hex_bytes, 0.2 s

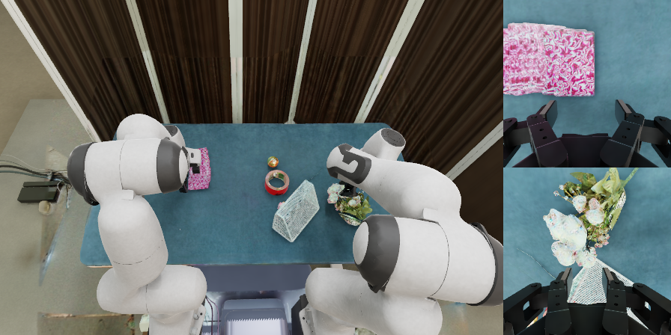R 358 943 544, -12 99 9, -11 8 -99, 36. L -246 1079 636, 2 100 1, 10 0 -99, 67. Camera 1131, 2 83 55, 100 -3 0

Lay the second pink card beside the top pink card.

7EC7F38007F880A7FB94B8C37D980E7F28007E9355
